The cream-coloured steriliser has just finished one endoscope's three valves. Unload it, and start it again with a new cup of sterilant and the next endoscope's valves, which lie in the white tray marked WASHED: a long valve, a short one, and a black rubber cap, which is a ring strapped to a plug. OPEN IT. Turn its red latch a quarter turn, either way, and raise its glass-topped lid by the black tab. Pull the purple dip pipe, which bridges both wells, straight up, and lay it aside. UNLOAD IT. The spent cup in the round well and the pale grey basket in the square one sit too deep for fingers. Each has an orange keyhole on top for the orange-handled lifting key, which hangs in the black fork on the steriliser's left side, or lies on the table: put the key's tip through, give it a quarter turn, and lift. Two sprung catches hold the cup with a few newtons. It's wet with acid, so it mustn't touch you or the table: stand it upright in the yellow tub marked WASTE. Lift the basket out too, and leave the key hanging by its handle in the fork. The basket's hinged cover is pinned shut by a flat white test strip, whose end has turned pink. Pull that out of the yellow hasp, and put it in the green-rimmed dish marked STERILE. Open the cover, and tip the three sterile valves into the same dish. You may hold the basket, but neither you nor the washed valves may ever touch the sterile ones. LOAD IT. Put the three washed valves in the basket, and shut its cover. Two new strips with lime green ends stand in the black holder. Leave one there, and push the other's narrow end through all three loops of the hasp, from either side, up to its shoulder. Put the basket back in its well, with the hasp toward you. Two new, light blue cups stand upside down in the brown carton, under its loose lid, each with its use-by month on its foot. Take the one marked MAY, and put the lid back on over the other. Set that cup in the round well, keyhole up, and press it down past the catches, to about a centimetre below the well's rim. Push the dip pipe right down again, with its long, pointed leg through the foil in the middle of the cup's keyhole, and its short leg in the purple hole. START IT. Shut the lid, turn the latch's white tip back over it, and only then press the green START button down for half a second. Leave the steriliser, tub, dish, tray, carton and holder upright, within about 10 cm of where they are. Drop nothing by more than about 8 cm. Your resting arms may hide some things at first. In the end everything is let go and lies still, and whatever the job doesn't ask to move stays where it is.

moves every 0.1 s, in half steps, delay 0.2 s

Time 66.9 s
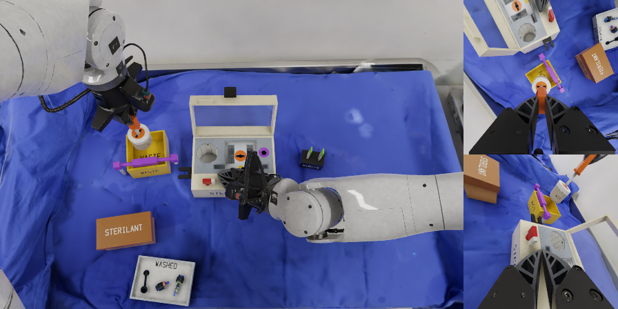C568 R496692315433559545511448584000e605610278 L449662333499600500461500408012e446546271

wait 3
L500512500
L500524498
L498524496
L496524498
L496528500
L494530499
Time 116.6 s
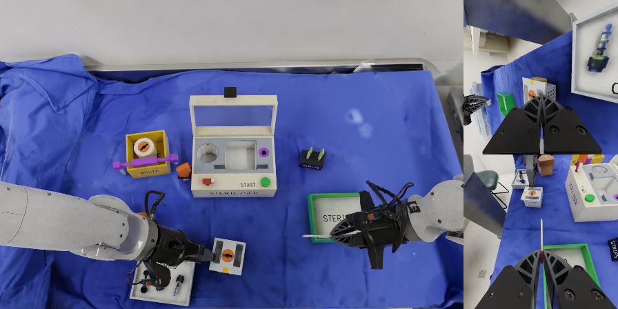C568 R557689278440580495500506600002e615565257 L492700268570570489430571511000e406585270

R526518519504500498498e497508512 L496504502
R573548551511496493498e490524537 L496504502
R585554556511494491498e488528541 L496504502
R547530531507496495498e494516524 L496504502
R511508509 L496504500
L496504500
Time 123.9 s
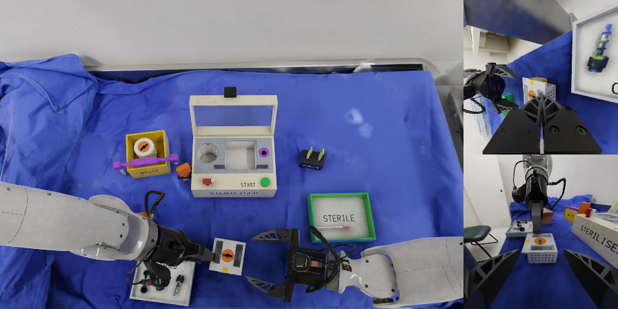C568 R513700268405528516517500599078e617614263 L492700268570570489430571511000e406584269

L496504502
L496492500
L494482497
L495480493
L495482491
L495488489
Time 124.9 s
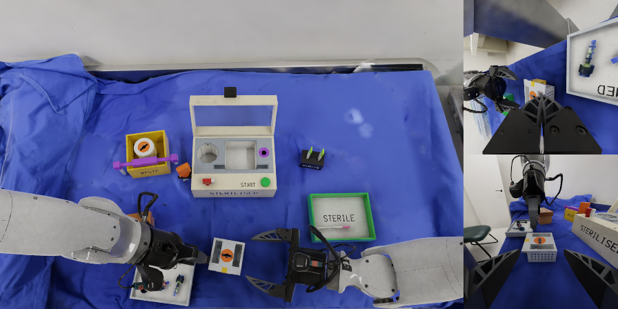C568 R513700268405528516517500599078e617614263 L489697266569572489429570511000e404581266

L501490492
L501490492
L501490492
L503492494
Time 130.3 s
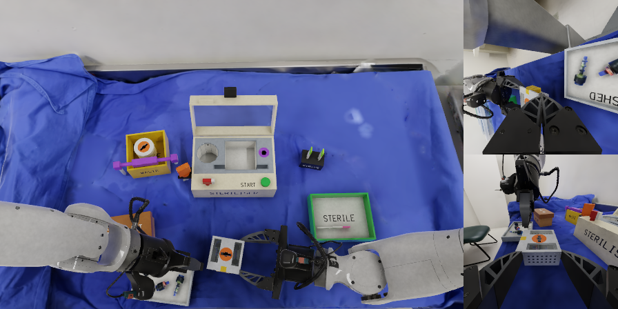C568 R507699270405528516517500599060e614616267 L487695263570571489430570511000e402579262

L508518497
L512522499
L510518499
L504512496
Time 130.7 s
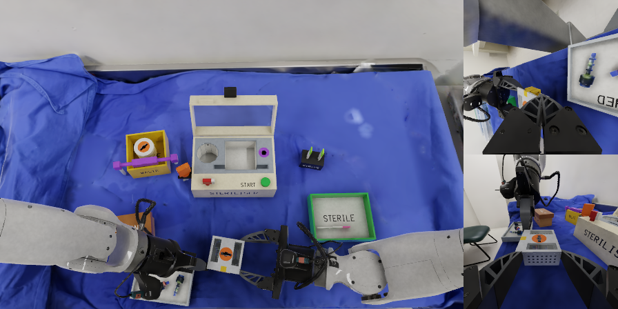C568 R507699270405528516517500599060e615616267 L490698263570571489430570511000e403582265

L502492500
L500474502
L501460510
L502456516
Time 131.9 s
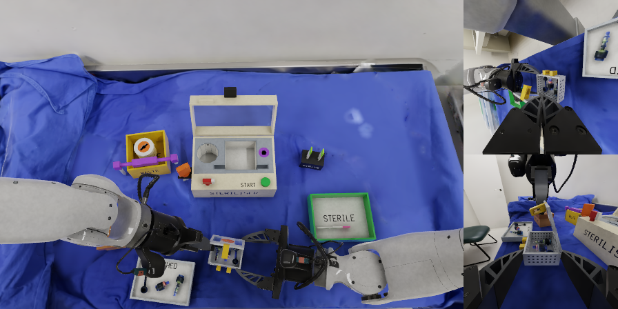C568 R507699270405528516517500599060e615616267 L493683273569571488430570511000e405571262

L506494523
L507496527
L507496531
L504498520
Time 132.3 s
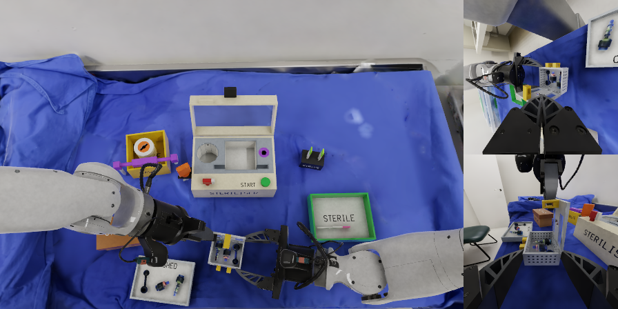C568 R507699270405528516517500599060e615616267 L494682277569571489430570511000e406570263

L504502520
L506504525
L507506529
L506506519
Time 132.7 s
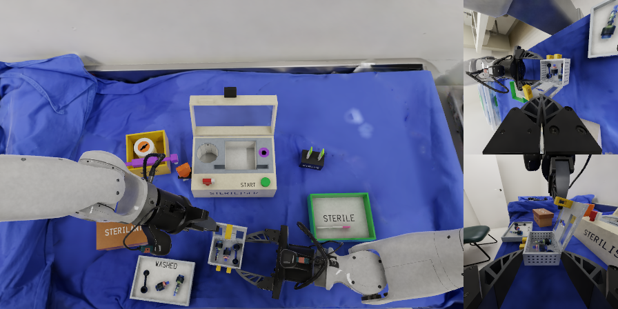C568 R507699270405528516517500599060e615616267 L495681283569571489430570511000e408570266

L504510517
L502514518
L502518520
L502516516
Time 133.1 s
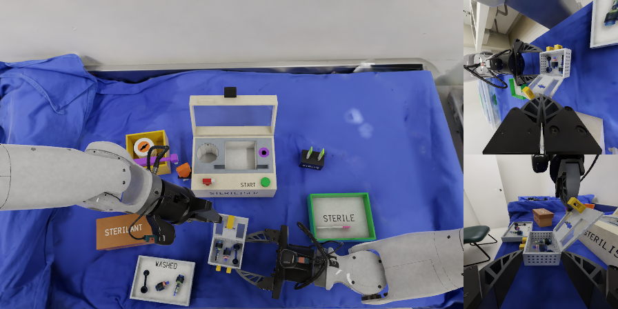C568 R507699270405528516517500599060e615616267 L496683286570571489430570511000e410571268

L501516512
L501516512
L501516510
L499510506
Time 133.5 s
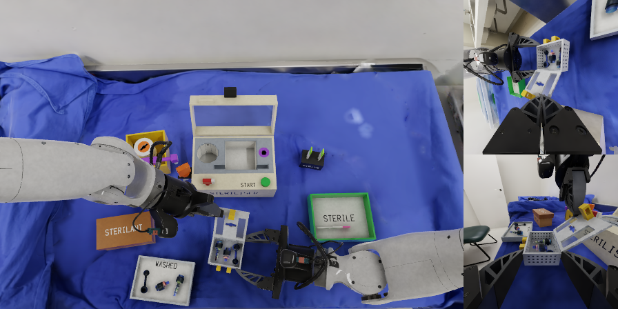C568 R507699270405528516517500599060e615616267 L497686289570571489430570511000e412573271

L500506502
L500506504
L500494504
L500478502
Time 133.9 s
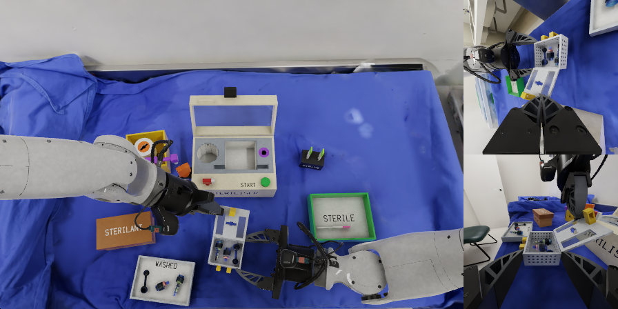C568 R507699270405528516517500599060e615616267 L497687290570571489430570511000e412574272

L500470502500500500540
L498470502500500500540
L498484502500500500531
L498496502500500500512
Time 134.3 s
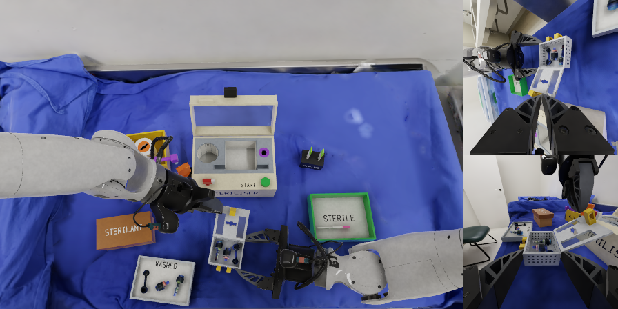C568 R507699270405528516517500599060e615616267 L497682290570571488430571511030e412572270

hold
hold
hold
hold
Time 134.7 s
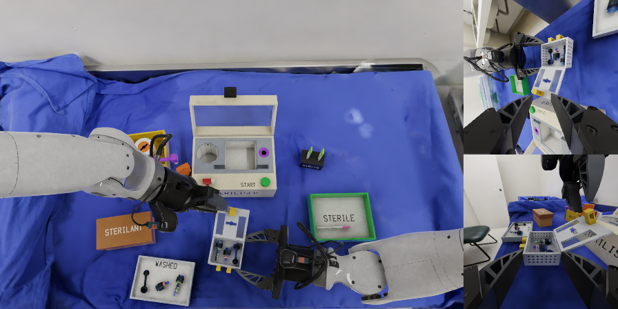C568 R507699270405528516517500599060e615616267 L497681291570571488430571511042e413570270

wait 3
L495510487497500506500e508496505
L484532454490502519500e529482515
L464554414484506537500e558464528
L429566383479508552500e581452532
L386564368478506566500e600446530
L353546373479504572500e606448524
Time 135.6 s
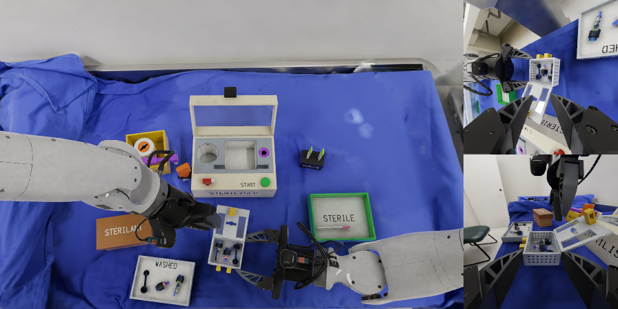C568 R507699270405528516517500599060e615616267 L489691276551583479415553505042e422565274

L342520390483502571500e601454514
L357500418488502559500e586466506
L406492451492502539500e556480501
L460494482498500516500e524492500
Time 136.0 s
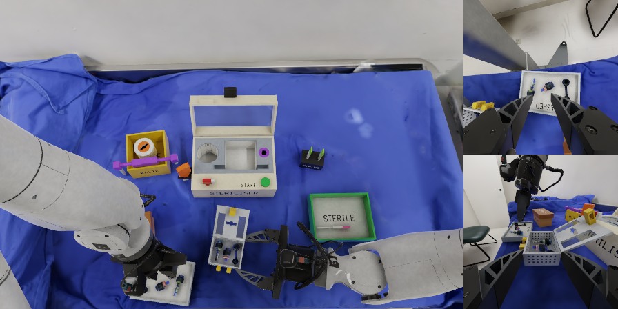C568 R507699270405528516517500599060e615616267 L457697252504594466400505502042e439557277

L492498497
hold
hold
hold
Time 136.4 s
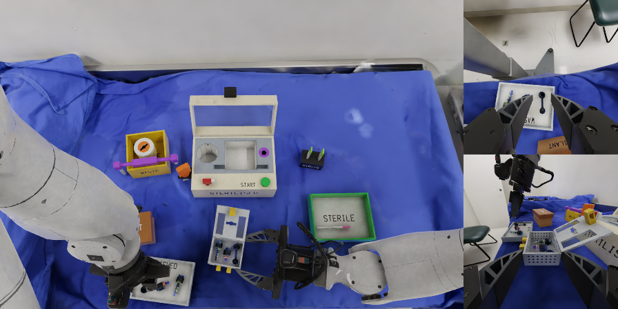C568 R507699270405528516517500599060e615615266 L454696251501594466400501502042e444555278

R508488501
R514476503
R527456511
R537440516
R540432518
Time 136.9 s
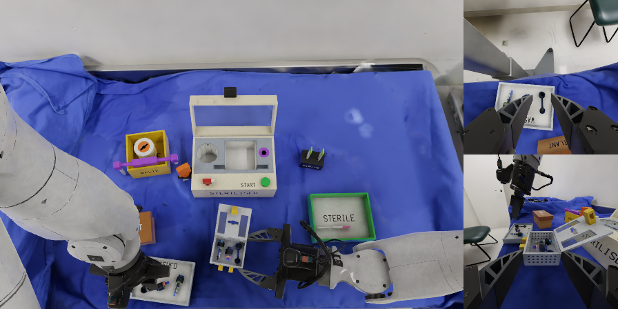C568 R509694270405528515516500599060e619611262 L454696251501594466400501502042e444555278

R540432518
R531446515
R521462514
R510482505
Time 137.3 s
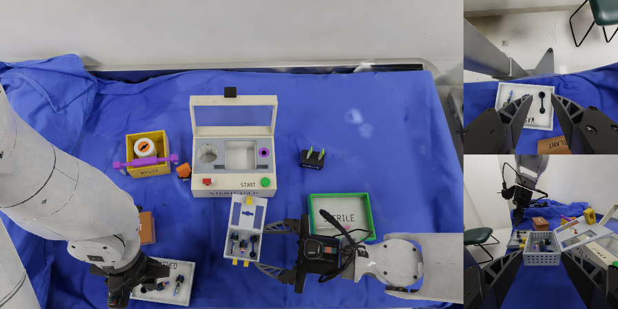C568 R517681273405528515516499599060e626602251 L454696251501594466400501502042e444555278

R504494504
hold
hold
R504500502502500498490e503500492
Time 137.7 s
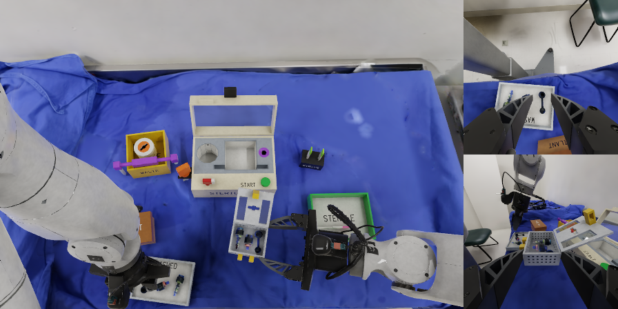C568 R518679274405528516516499599060e629600244 L454696251501594466400501502042e444555278

R515500515509500495490e509504471
R533498535519504490490e514508443
R557502556528508483490e516510415
R584508570533512473490e514510395
R619516580534518463490e505506382
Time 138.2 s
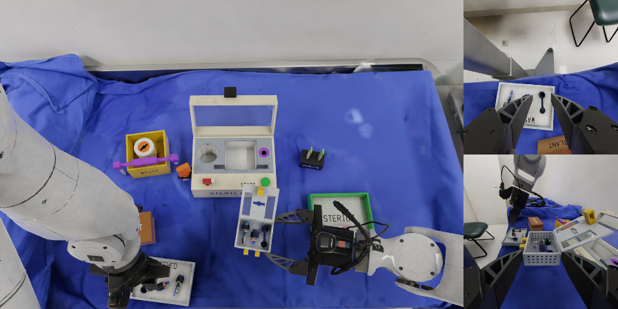C568 R524679279408533520516486598060e631601234 L454696251501594466400501502042e444555278

R651520579530524455490e496502373
R676518571527530450490e486498376
R685514556521532450490e477494385
R680510533513530453490e473494403
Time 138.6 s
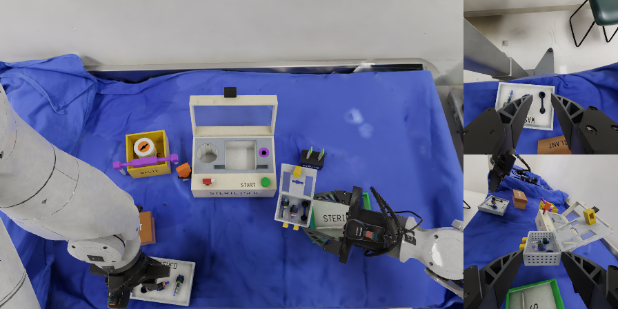C568 R552683294426553541520458589060e630602212 L454696251501594466400501502042e444555278

R649502518508524463490e475492427
R596500507504516478490e484494456
R542500502501508492490e494498483
R514502499
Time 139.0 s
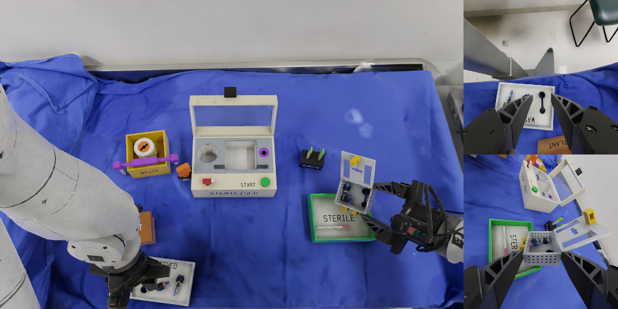C568 R580684299449566555521447582060e627601196 L454696251501594466400501502042e444555278

R506502501
R506504499
R506502499
R506502501
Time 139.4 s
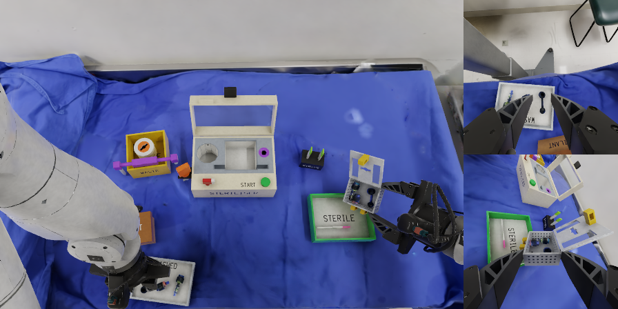C568 R581684298450567556521447582060e626601195 L454696251501594466400501502042e444555278

hold
hold
hold
hold
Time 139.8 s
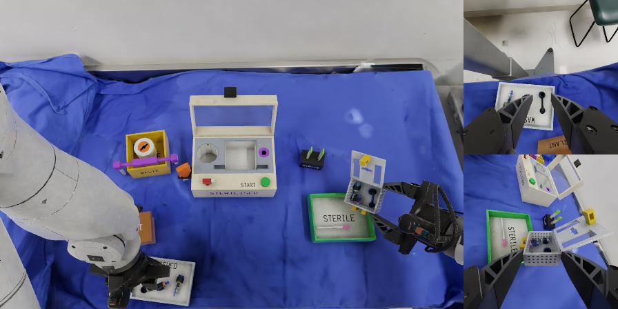C568 R582684298451567556522447582060e626601194 L454696251501594466400501502042e444555278

R498500500510494497490
R496502500519488492490
R499506494523484490490
R499504494529480491490
R499506494529482491490
R498506496529482491490
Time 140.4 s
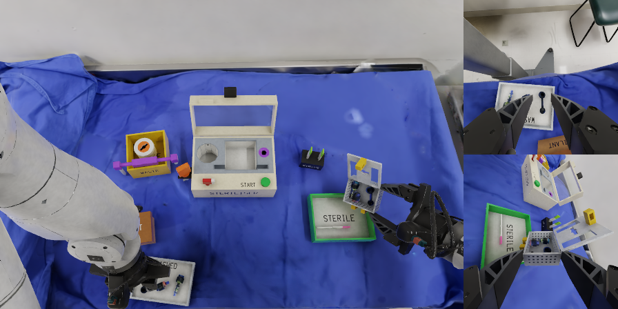C568 R581684299447559561507431572060e626601194 L454696251501594466400501502042e444555278

R498506496529482491490
R498506496529482489490
R496506496531484489490
R497506494531486491490
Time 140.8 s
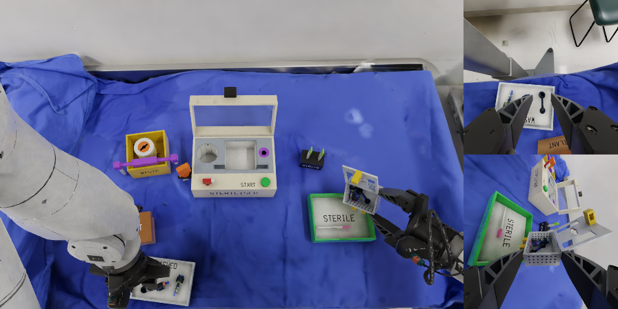C568 R581685298443549566492417555060e625603193 L454696251501594466400501502042e444555278

R497508492531488491490
R497508494533488491490
R497508492535488491490
R497510492533490489490
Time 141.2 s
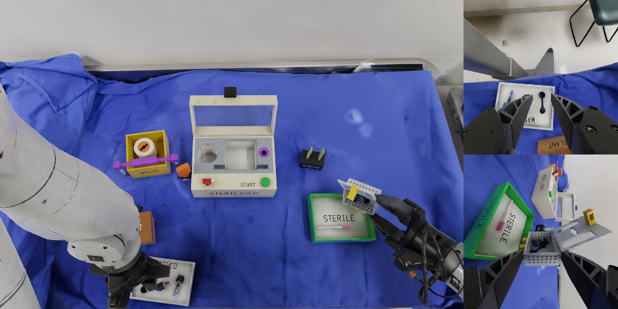C568 R580685296439537570481407532060e625606194 L454696251501594466400501502042e444555278

R495510489531490487490
R493508489533490487490
R493508489534490485490
R491508489532490483490
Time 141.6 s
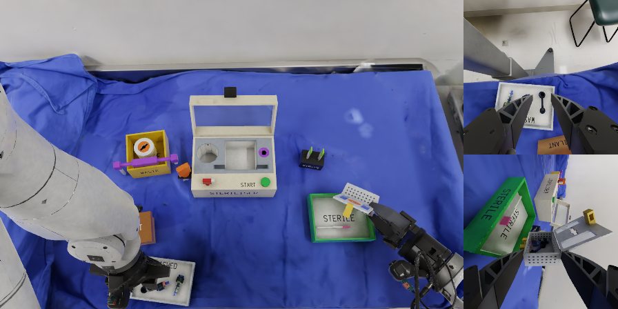C568 R579687295436524573470405505060e625610195 L454696251501594466400501502042e444555278

R491506489530492481490
R491508487530494479490
R489506487530496479490
R489506487528496479490
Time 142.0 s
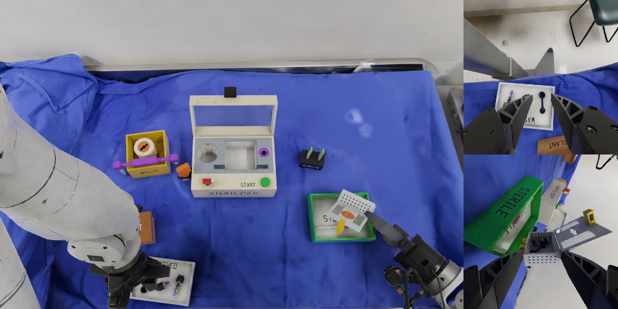C568 R578688292435516574457412481060e624615196 L454696251501594466400501502042e444555278

R489504489528494477490
R491504489528494477490
R491502489526496476490
R491502489524496476490
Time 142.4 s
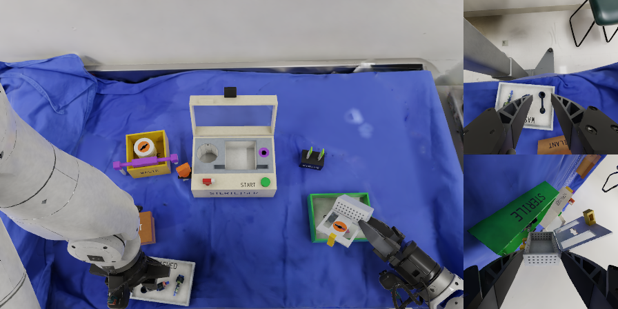C568 R576689290434512574444427462060e623618195 L454696251501594466400501502042e444555278

R493500493515498485490
R494500495515498485490
R493498493520498480490
R494498495515498485490
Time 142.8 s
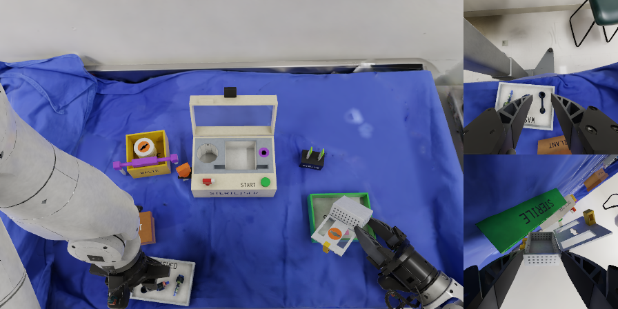C568 R574689288434511574435442451060e622619193 L454696251501594466400501502042e444555278

R493494493518498484490
R491490493525496474490
R489484493525496472490
R491480493525496474490
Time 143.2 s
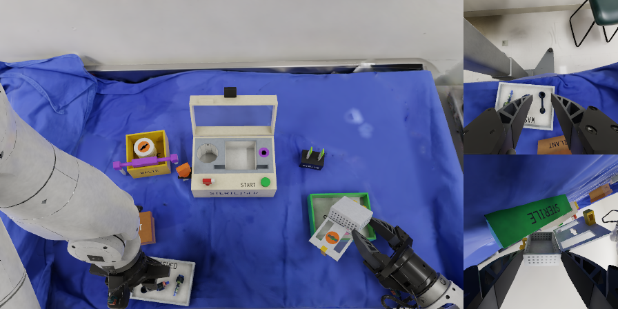C568 R573689286434511574428461442060e621619192 L454696251501594466400501502042e444555278

R491480493522496478490
R492482495520498480490
R494488499513500489490e486508479
R496492502e489510485
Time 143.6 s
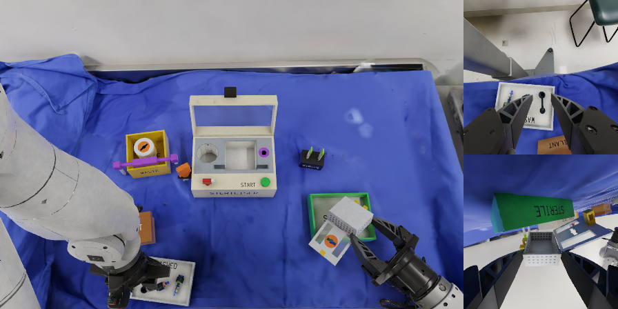C568 R572686285434512574425485436060e620618190 L454696251501594466400501502042e444555278

R498494502
R498494502
R496494502
R496496502
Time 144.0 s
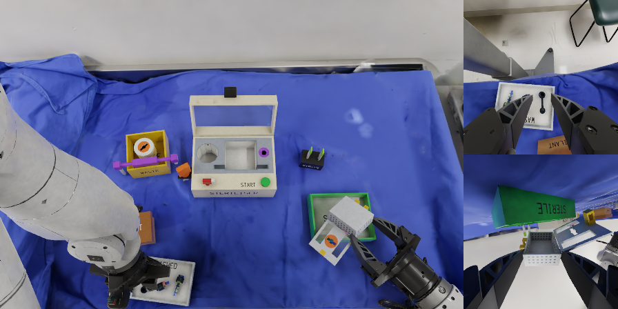C568 R572686285434511575424487436060e619618188 L454696251501594466400501502042e444555278

R496496502
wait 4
R502496502491500509490
R504494504484502519490
R504492504480502524490
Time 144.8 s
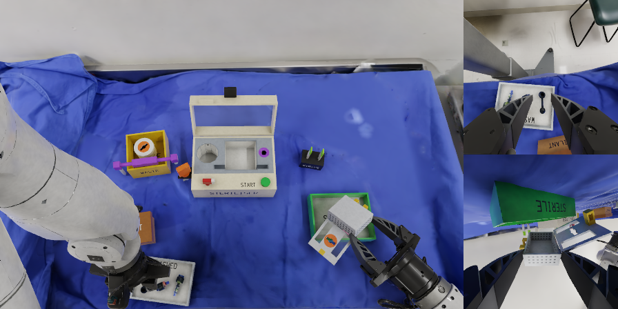C568 R572685285435510575425483437060e620618188 L454696251501594466400501502042e444555278

R504492504475502526490
R504492504473502526490
R505492507475502528490
R505494509475502528490
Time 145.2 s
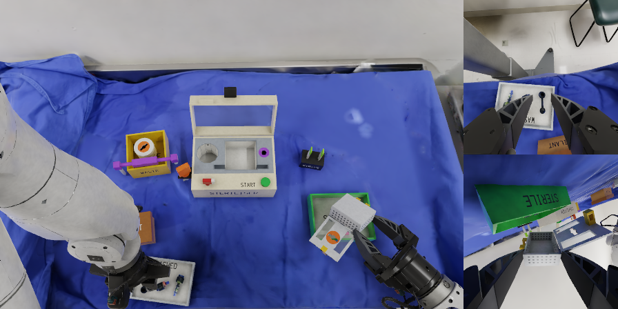C568 R573684287435511575428458444060e621615190 L454696251501594466400501502042e444555278

R507496509473502526490
R509496509473502526490
R507496509475502526490
R509498511475504526490
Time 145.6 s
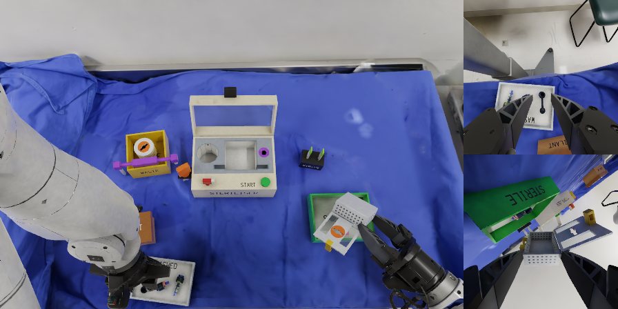C568 R575682289435512575438434456060e623613192 L454696251501594466400501502042e444555278

R509500511473504526490
R509498511472504523490
R509498511472504523490
R509498513470504521490
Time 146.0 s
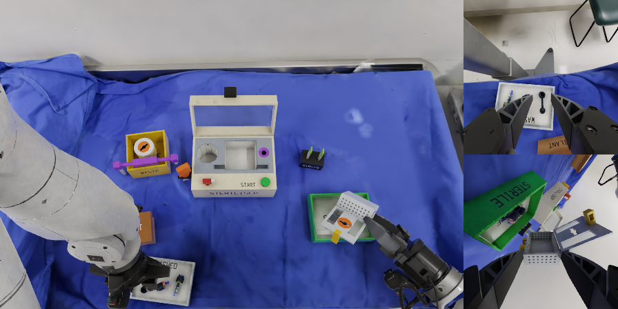C568 R577682291435514575452417473060e624611194 L454696251501594466400501502042e444555278

R507498513470506521490
R507496513470506519490
R505496511470506519490
R503494508483502510490
